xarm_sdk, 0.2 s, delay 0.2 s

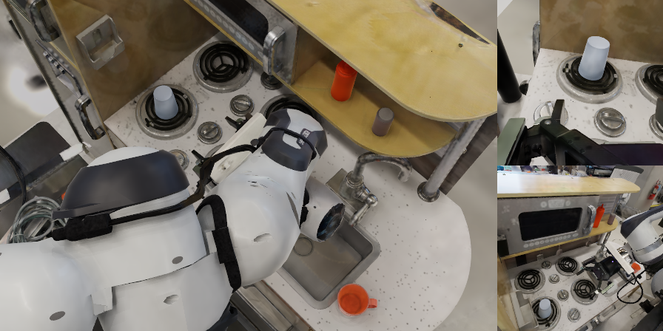R 546 100 109, 2 90 -43, 98 6 17, 87. Camera 229 -361 1155, 29 32 -90, 74 -67 0
arm.set_servo_cartesian([546.5, 100.0, 109.2, 158.1, -62.5, 113.3])
arm.set_gripper_position(845)

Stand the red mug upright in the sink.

arm.set_servo_cartesian([537.8, 22.5, 123.5, 155.3, -48.8, 124.1])
arm.set_gripper_position(841)
